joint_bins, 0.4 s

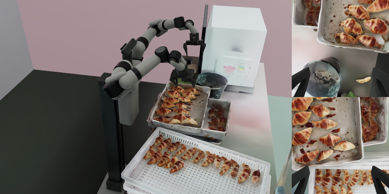R joints -73 78 -21 -129 22 55 -99, 412 -183 505, 15 29 -94, 98 -14 12, 89. L joints -73 79 -20 -130 22 55 -99, 409 180 505, 15 -29 -94, -98 -13 -12, 89. Torso joints 707. Base. Camera 571 -1491 1318, -23 79 -56, 96 27 0

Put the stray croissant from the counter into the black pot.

128 128 128 128 128 128 128 252 147 178 136 112 171 76 154 232 128 128 128 128
